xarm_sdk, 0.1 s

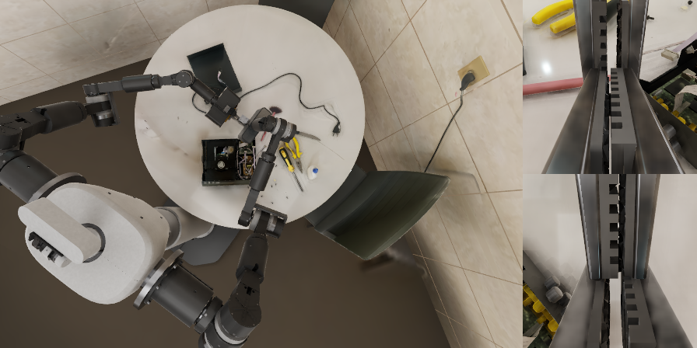R 548 -41 79, 0 37 -93, 100 -1 0, 5. L 548 -16 82, -1 -93 -38, -100 1 0, 1. Camera 298 -293 1338, 10 7 -99, 58 -81 0
right.set_servo_cartesian([547.5, -40.6, 78.6, 179.9, -21.9, 89.7])
right.set_gripper_position(49)
left.set_servo_cartesian([547.7, -16.0, 81.6, -179.8, -67.8, -90.6])
left.set_gripper_position(15)

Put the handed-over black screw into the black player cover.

right.set_gripper_position(195)
left.set_gripper_position(0)
